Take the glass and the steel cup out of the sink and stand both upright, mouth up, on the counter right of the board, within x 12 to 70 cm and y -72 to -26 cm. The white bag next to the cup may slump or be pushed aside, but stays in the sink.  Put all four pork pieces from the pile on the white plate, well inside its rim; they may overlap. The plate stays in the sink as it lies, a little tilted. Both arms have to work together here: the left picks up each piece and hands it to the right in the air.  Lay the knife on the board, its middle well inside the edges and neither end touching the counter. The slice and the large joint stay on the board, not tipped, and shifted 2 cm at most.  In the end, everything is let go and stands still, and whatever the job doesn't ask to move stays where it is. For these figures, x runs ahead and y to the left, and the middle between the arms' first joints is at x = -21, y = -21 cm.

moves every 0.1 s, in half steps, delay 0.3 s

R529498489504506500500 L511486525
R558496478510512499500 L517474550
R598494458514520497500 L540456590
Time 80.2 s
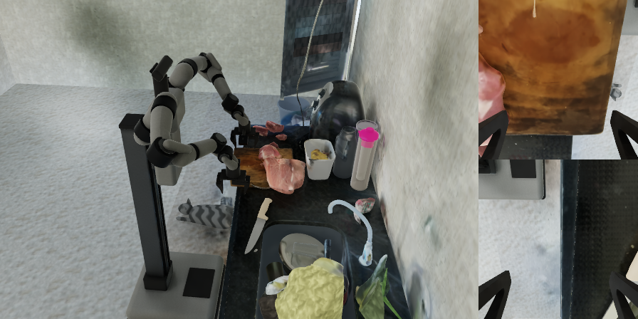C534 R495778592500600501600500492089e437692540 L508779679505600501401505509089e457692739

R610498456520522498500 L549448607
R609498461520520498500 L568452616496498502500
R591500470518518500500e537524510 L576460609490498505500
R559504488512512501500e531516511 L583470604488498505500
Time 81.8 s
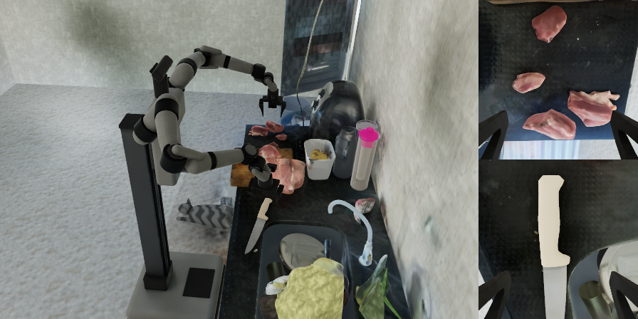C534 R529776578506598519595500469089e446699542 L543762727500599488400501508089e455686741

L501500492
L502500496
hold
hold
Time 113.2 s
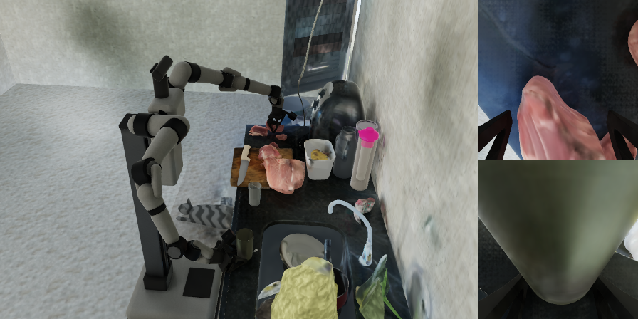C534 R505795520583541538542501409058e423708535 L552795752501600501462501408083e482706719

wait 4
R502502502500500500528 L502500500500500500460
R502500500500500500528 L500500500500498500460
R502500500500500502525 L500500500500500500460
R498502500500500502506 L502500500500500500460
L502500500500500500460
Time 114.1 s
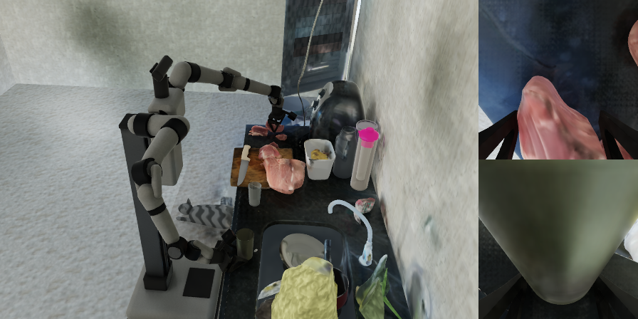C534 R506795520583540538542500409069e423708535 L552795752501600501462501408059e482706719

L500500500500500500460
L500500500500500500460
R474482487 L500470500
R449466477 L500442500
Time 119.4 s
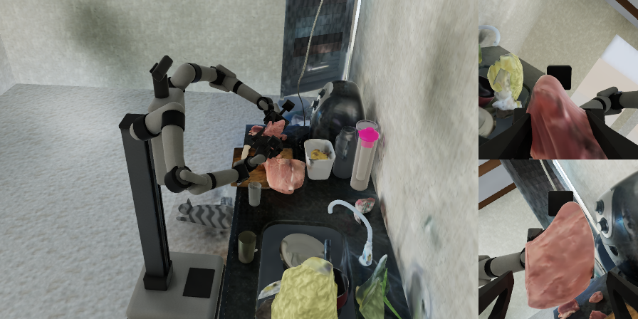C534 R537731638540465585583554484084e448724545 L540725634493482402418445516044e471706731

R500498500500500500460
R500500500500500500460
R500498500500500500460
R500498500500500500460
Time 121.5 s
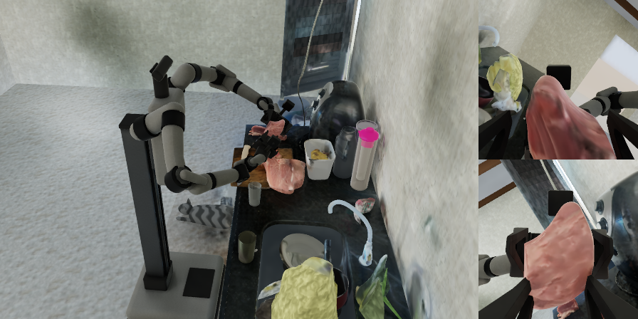C534 R537731637539466585583553483042e447723545 L540724635493481402418445517083e471706732

R528550364456532523490 L489548628553494503500
R534540364454532521490 L485544624562494502500
R536536366454532521490 L483542622564494501500
R536542364454532523490 L481542623564494501500
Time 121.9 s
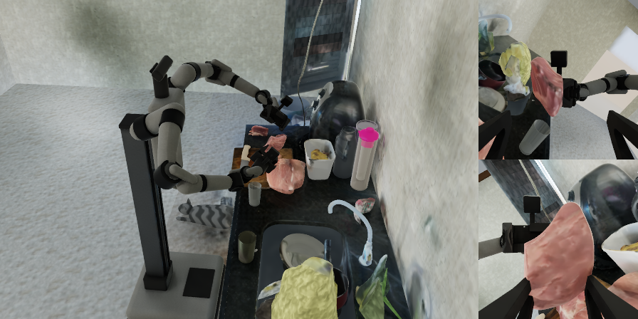C534 R537740621548479585577556470042e440715540 L540728650495490401418444510083e466701736

R540554363450534523490 L480542621565492503500
R543554371448536523490 L480542619563492504500
R546562385452532521490 L482542614562494502500
R551568394458530520490 L482544614565494503500
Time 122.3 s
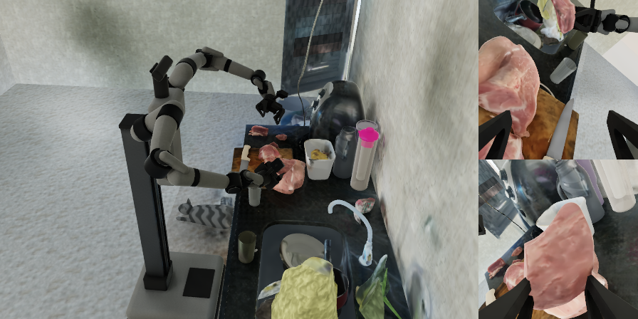C534 R545751590568520570554550433042e435701537 L536739678499539408419445478083e455686740

R559584409458530520490 L482546618561494502500
R562592421456530523490 L483546624554494500500
R564598439458530522490 L482552633553492503500
R563600451458528520490 L482554635555492504500
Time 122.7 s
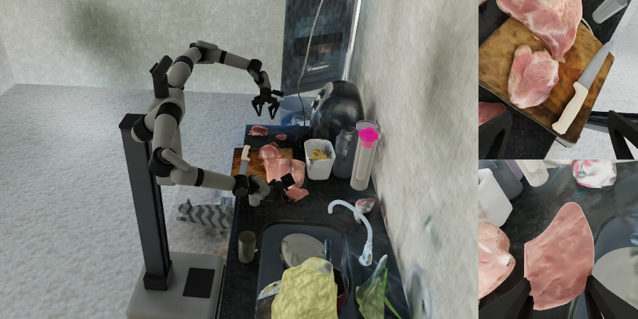C534 R552763567575549544531532410042e438700538 L533747698501571430422457455083e450680740

R550612479477522512490 L484554632555492502500
R538620500496516502490 L483554628555492502500
R523612510504510498490 L483546610547494503500
R501614512504506504490 L485542592537494504500
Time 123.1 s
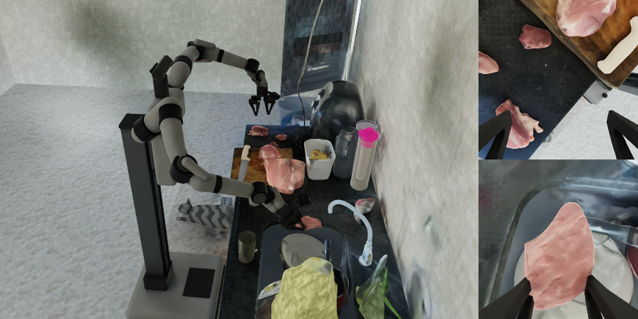C534 R564784548571570506506502400042e453713545 L530757723502592462423477440083e447678741

R500580516 L490530559524496501500
R503554514502502500490 L492522539516498502500
R507536507 L494512519508498501500
R507534507 L497506508
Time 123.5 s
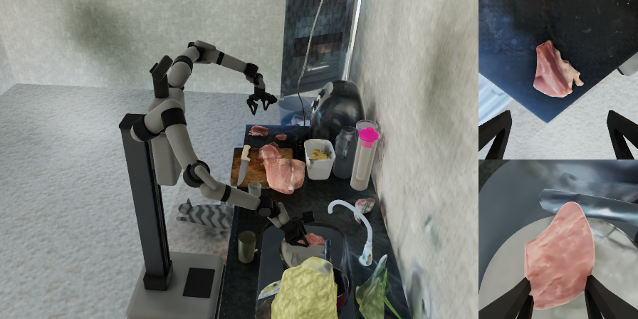C534 R569805546570571497496499400042e462726556 L528766746502600494426497433083e447679741

R503524508 L496504504
R501512510 L494506505
R501504508 L494506505
R500502504 L494504505
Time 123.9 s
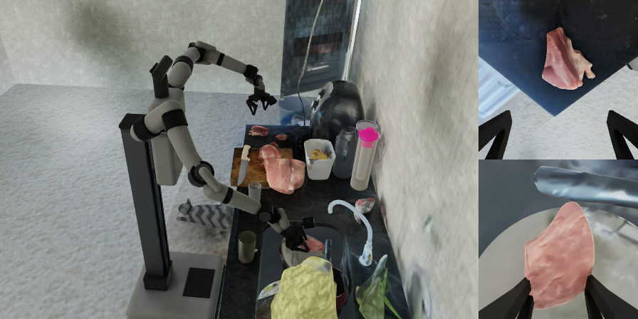C534 R570813547570571496495499400042e466731562 L527768751502600500427502432083e448680741

R500504502 L496504502
R500504502
R500504504
hold
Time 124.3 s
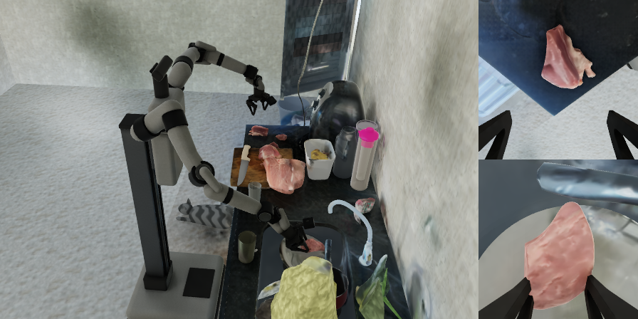C534 R570813547570571496495499400042e466731562 L527768751502600501427502432083e448680741

hold
hold
hold
hold
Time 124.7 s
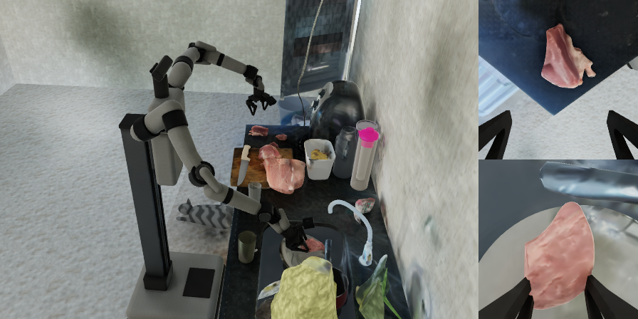C534 R570814548570571497496500400042e466731562 L527768751502600501427502432083e448680741

hold
R500500500500500500526 L498530498500498502500
R500500500500500500526 L496560498
R500500500500500500523 L493586493500496502500
R498500500500500500505 L495594494
R492476501 L497580494
R484456500 L499562494
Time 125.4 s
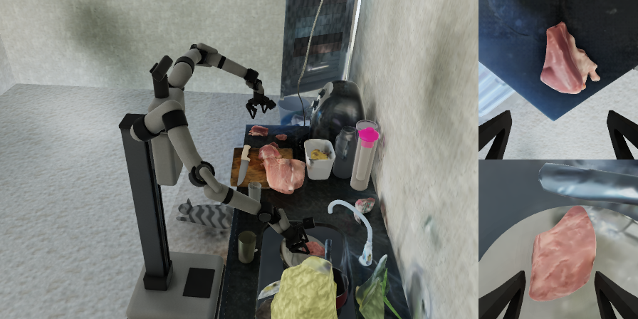C534 R570814548571571497495500400064e466731562 L526776752501600503428503430083e450684741

R473436493497496506500 L504544496
R462430484495494513500 L508536495
R451412477495486527500 L506520495
R443398478494480537500 L506508495
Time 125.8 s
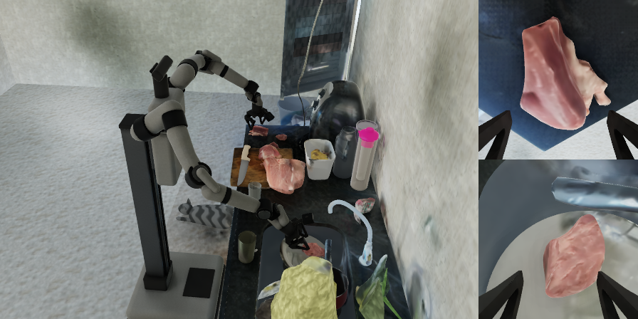C534 R569809550571571499497502400066e463728558 L524791752499600503429502430083e454691741

R450404479496480535500 L508496497
R458418486497482528500 L510494499
R465452496498486522500 L508496497
R474468499498490516500 L508496497
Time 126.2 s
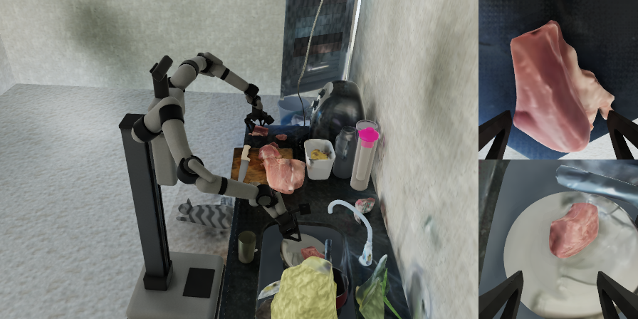C534 R559796548557582503505500400066e458717549 L524796751499600503429502430083e456693741

R484486498497494508500 L506496497
R488498497498498504500 L504496498
R492502499
R492502499
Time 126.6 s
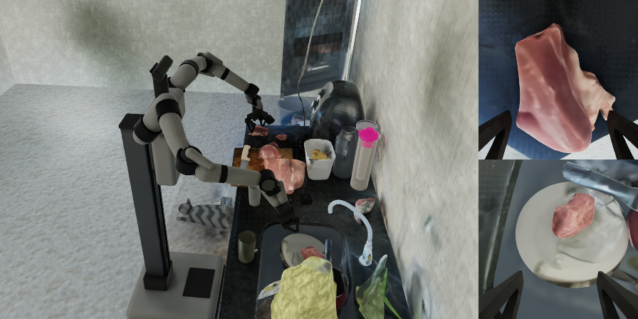C534 R554783547544589508515501401066e457705548 L525795751500600503429502430083e456693741

R492502501
R492502501
R494502501
R496502500
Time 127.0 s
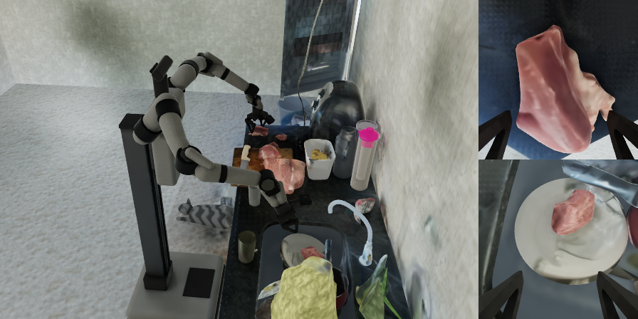C534 R553783546543590507516501401066e457705548 L525795751500600503429502430083e456693741

hold
hold
R498500500498500502495 L502500498500500502460
R500500500498500500495 L506500495500500500460
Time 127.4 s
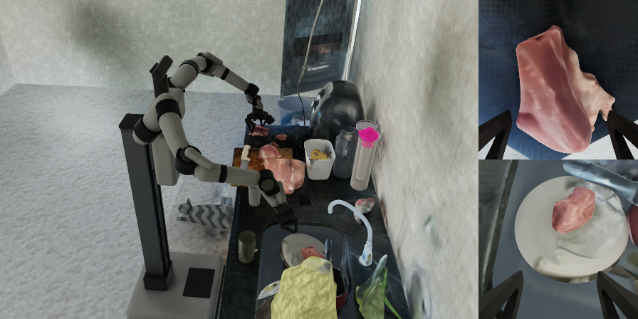C534 R553783546543590507516501401066e457705547 L525795751500600503429502430083e456693741

L504502496500500500460
R504498502 L502500500500500500460
L500500500500500502460
L500500502500498502460
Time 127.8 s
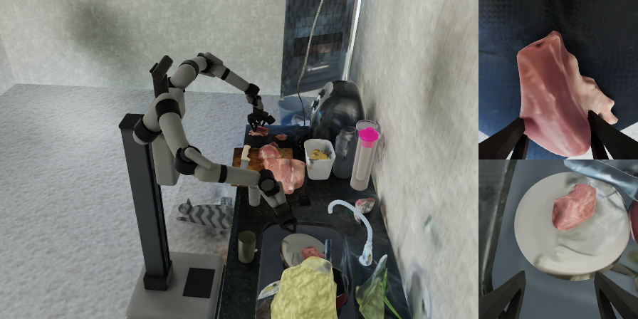C534 R552784546541591507516501401062e457705547 L526795750500600502429502430049e456694741

L502500500500498500460
hold
L500470498
L500438500
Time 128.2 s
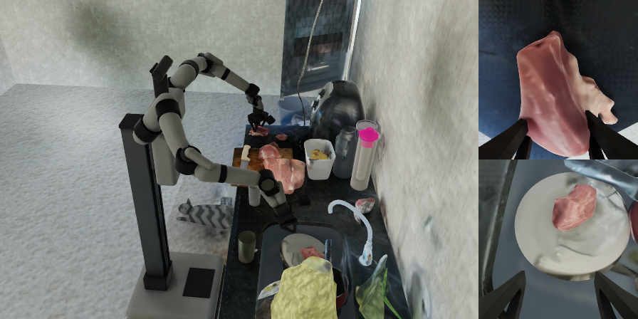C534 R552784546541591507516501401062e457705547 L526795750500600502429501430043e456693741

L504402481501508492490
L507384473504514483490
L509400435505526469490
L513420410506536457490
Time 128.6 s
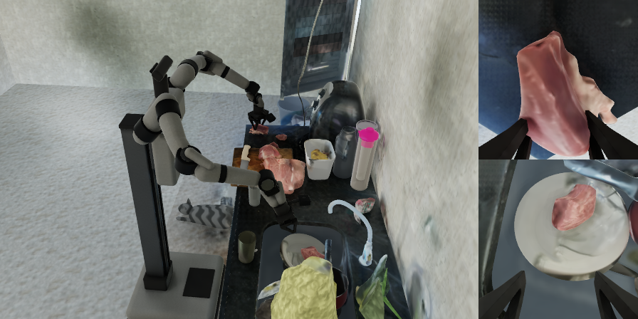C534 R552784546542591507516500401062e457705547 L527788748501600501428501431043e454690741

R493482513514498503500 L509432393503542453490
R487464528529496505500 L513430394505542453490
R476434543545496507500 L518430398505542453490
R471412549557496508500 L519434391505542453490
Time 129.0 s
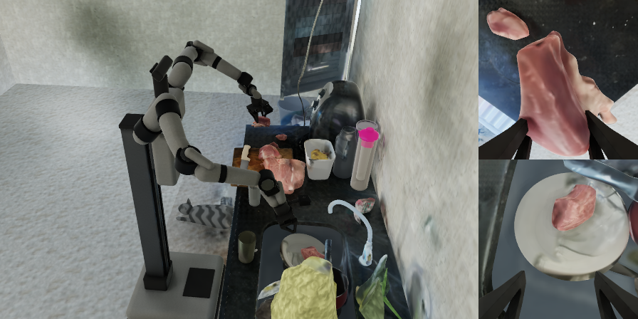C534 R552783546542591507516500401062e457705547 L529772734520598501418518445043e444679742

R470404555563496508500 L517442390505542453490
R466408558563496510500 L516448386505542451490
R463420568564494512500 L515456394503542453490
R465424574565494509500 L513462396503544455490
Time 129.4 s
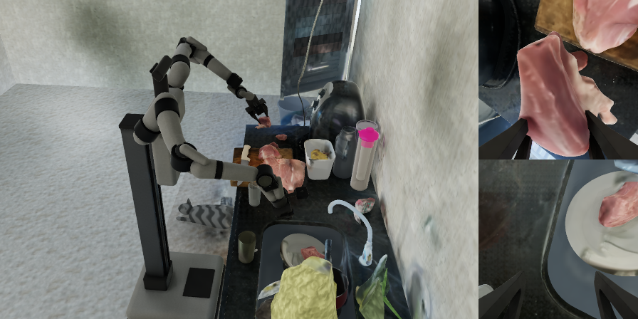C534 R548774556536586536519531407062e454700545 L532759710549587493415546473043e437675741

R468436580565494509500 L513470392503546455490
R467444586566494511500 L508476387501546456490
R462464598566492513500 L508478383501544456490
R462472602566492513500 L508478381501544456490e563530483
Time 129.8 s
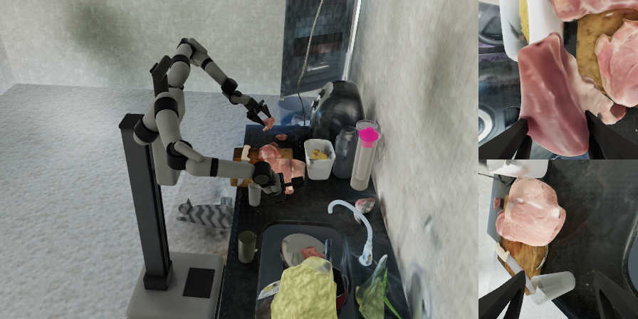C534 R541755573529558576519574436062e451698543 L537748686573563474435576503043e439677741

R465478604566492513500 L508478381501546456490e568532479
R467484606566492511500 L514468384505546453490
R474486595555494510500 L516460384503546451490
R477486585547494509500 L504476387502544458490
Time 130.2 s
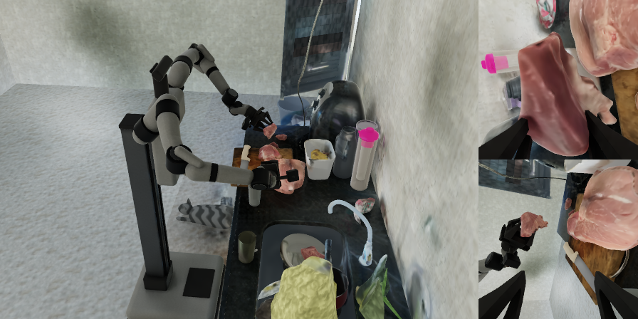C534 R535745593522519596515596477062e450702543 L538745663577541451465591521043e449683740

R485488552533496505500 L505484413500534466490
R489492533523498504500 L503484429499528474490e535550488
R495496515510500503500 L500490458500518484490e518544498
R499498508 L496506480501508494490
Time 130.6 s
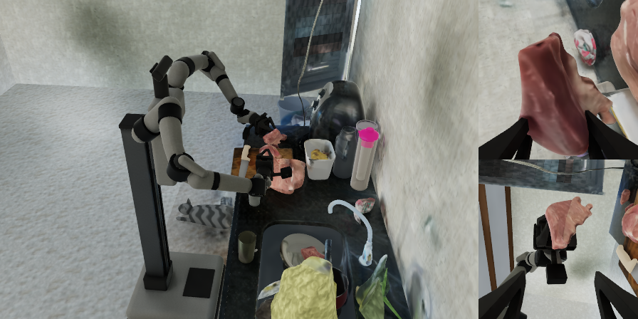C534 R530742611518486597510599513062e451710544 L541739641568519429504595530043e461690735

L491510489
L495504494
hold
hold
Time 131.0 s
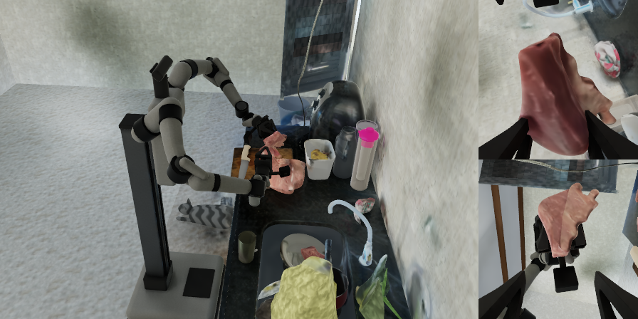C534 R529741614517480596508598519062e451712544 L542737633562512422518594529043e466697734

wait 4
R507496527
R516494553502498504500
R517494565
R517486563
R517486548
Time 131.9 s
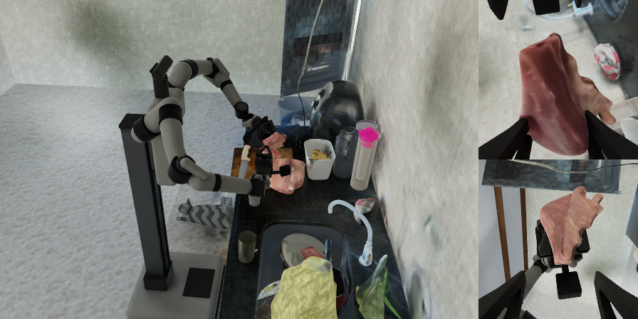C534 R529741615518478596508598520062e451713544 L541737633561512422518594529043e466697734

R510488541
R505492526
R501494510
hold
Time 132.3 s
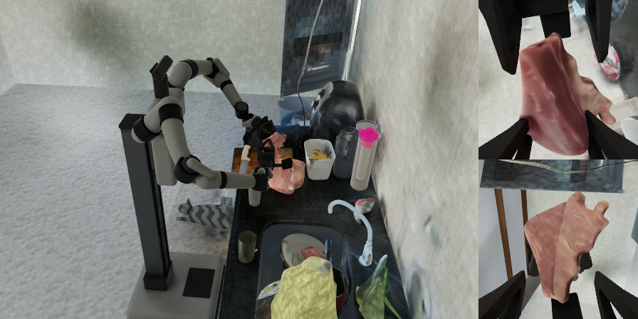C534 R532740628518478596505597522062e456715548 L541737632561512422518594529043e466697734

hold
R502498500498500498460
R500498500498500500460
R500500500500500500460
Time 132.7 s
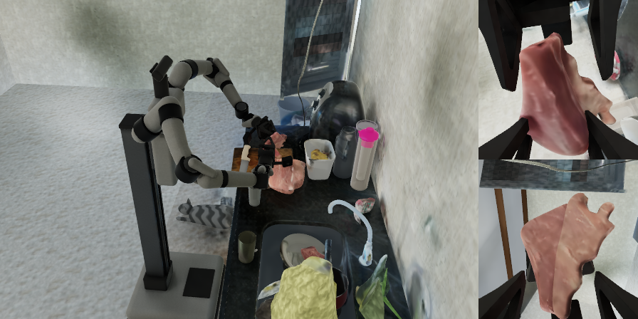C534 R533740631517477596505597522062e457715549 L541737632561512422518594529043e466697734

R500498500500500500469
R500498500500500500469
R500498500500500500469
hold
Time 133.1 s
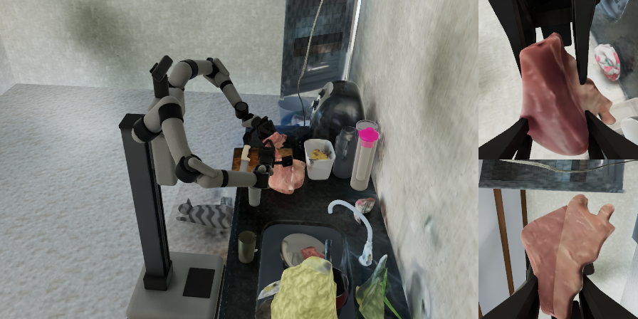C534 R533739631517478596505598522032e457715549 L541737632561512422518594529043e466697734

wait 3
L502500500500500500532
L502500500500500500532
L500500500500500500528
R502502498500502500475 L500500500500500500508
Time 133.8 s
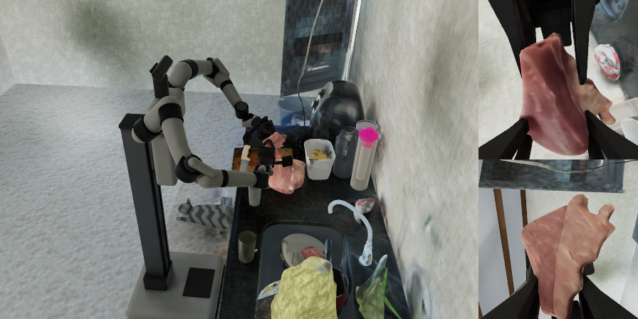C534 R533739631517478596505598521032e457715549 L541737632561512422518594529044e466697734

R502502498500502500475
R500500500500500500475
hold
R497508468 L481496526
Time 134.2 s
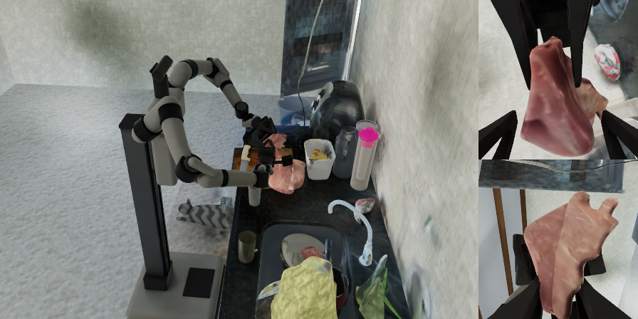C534 R533739631517478596506598521026e457715549 L541737632561512422518594529073e466697734

R493516436 L461492552
R506526405477508494490 L463500584502490518500
R525536389455518489490 L478508599502482534500e421450536
R532536386442520486490 L494514601501474546500e428450528
R544520385440520480490 L507526602504470556500
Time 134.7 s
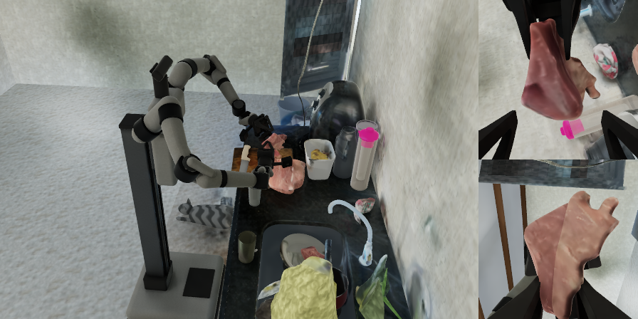C534 R531739628515478596507597521026e456714548 L537736637561512422518594528073e462694736

R546518385439520478490 L506532596504470560500
R544524383440520480490 L510522595504470556500
R540530385438522482490 L512522593502470556500
R541528387438522482490 L512528593502470556500
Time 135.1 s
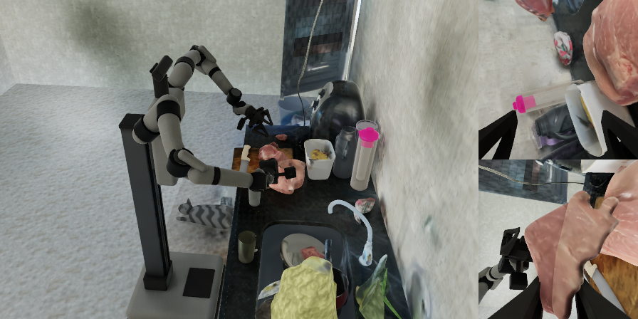C534 R537748604527516595516596479026e450704543 L535741658565537434476593528073e448684741

R537532388440520482490 L511532591502470556500
R533540392442518482490 L511534587502470556500
R530554384442516484490 L516546599502470556500
R531560376442516484490 L521558608502470558500
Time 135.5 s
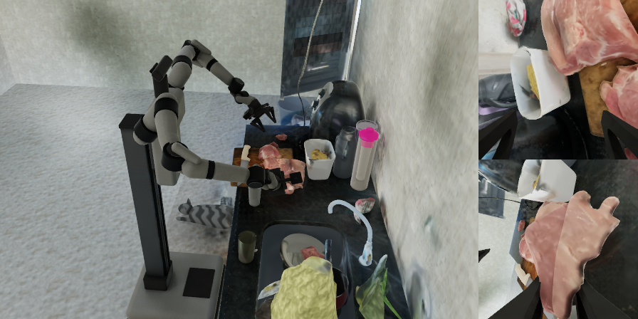C534 R545754583543546578521579442026e447697542 L537747674558561446439577521073e442678742

R533568372442520484490 L523570608502470558500
R529578372442520486490 L518582595500472558500
R523596391444518488490 L514576573499476552500
R524598405446516487490 L512564559499478544500
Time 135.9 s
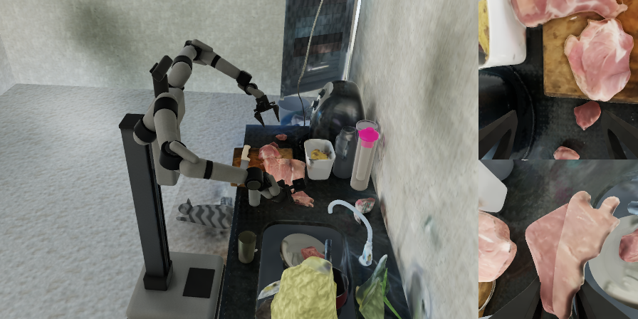C534 R552762561558566548522545413025e446696541 L540755695539582458411545505073e443678741

R522614443471510493490 L508544535499486530500
R520626476494502499490 L506530521498492518500
R514618499 L503514506499498508500
R509598509 L502506500
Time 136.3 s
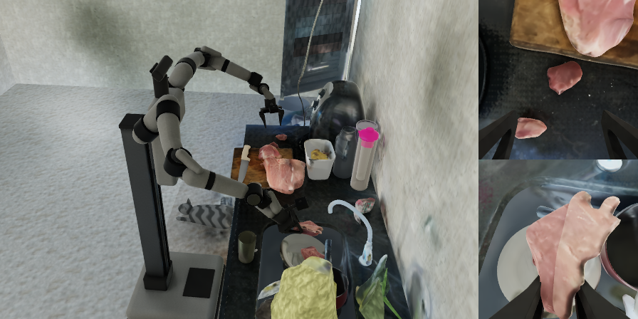C534 R559777535570571510511503401025e449703543 L544769714514592464401510487073e454686740

R507570509
R507548505
R506534499
R502536500
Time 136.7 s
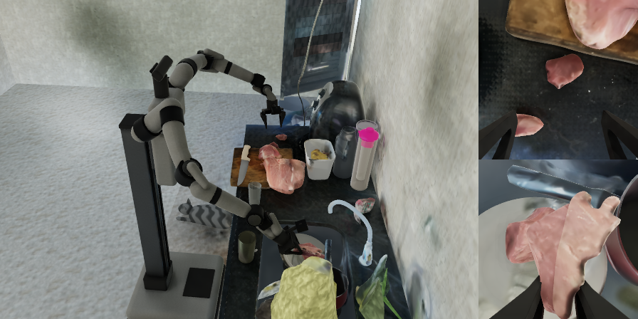C534 R560803532569572507510500400024e457720549 L545772717509593464401503483073e457689739

R502522502
R500512504
R500506500
R497504494
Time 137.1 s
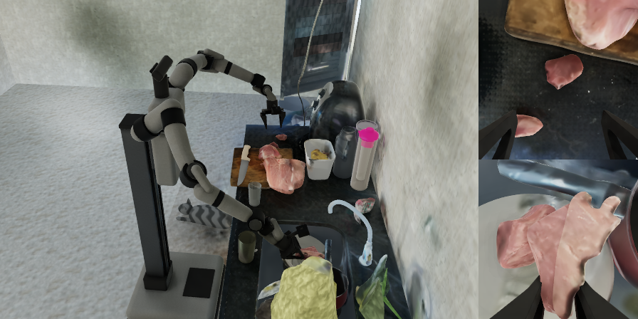C534 R562808531570571506510499400024e460724553 L545773717508593464401502483073e457689739

R497502494
R500502496
hold
hold
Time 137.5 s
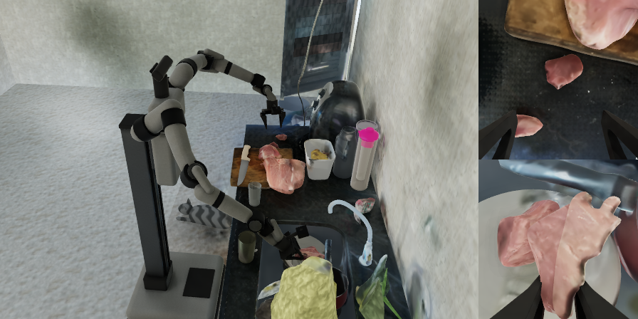C534 R562810532570571507510500401024e460725553 L545773717508593464401502483073e457689739

hold
hold
R488508503
R479516506
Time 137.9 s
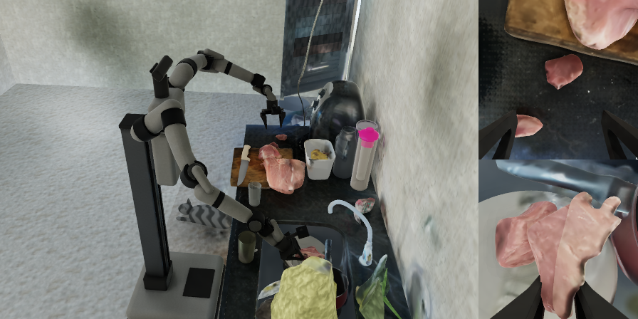C534 R562809531570571507510499400024e460725553 L545773717508593464401502483073e457689739

R470520505
R468522499
R474522499
R478524502
R480526504
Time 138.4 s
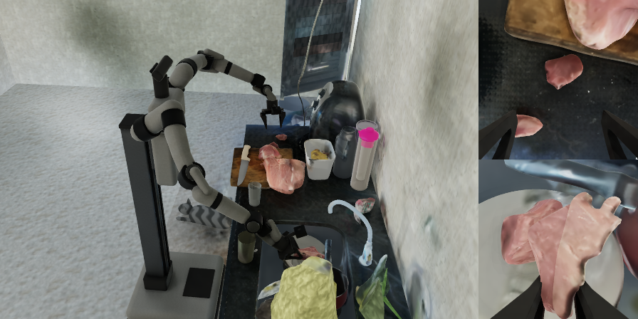C534 R561810533572569507510500401024e458725552 L545773717508593464401502483073e457689739

R482524504
R482526504
R483524506
R483522506
R482522504
R486520503
R488518503
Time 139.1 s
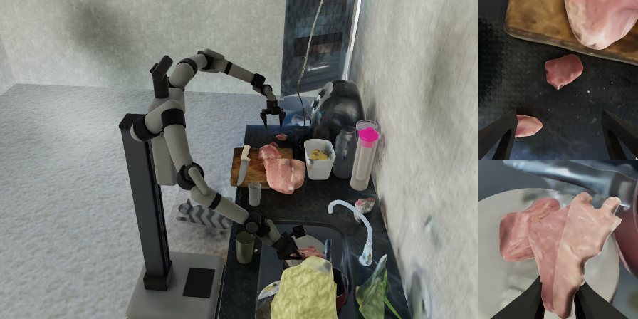C534 R560809532572569507510499401023e457725551 L545773717508593464401502483073e457689739

R488518503
R490516503
R490516503
R490516503
R490516503
R490514503
R490514503
R490516503
R490516503
R490516503
R490516503
R490514503
R490516503500502504531 L499528490500498502500
R490516503500502504531 L498556480500496502500
R490516505502500504526 L501582470
R493514507502500502507 L499592470500496502500
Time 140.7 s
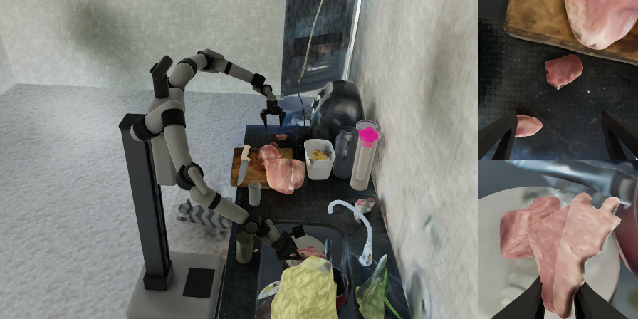C534 R559809532572569507510499401023e456725551 L545773717508593464401502483073e457689739

R493484509 L500580478
R491454513 L500562480
R488420523498496516500 L505546487
R503374528495494525500 L505538491
